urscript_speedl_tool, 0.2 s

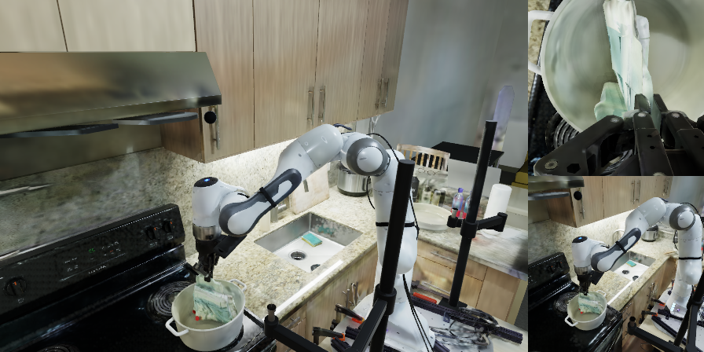R -183 697 893, -3 100 2, -42 1 -91, 9. Camera 977, 0 36 93, 100 0 0

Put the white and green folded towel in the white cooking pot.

speedl(in_tool([0.009, -0.052, 0.190, -0.03, -0.02, -0.02]), a=5)
rq_move(254)
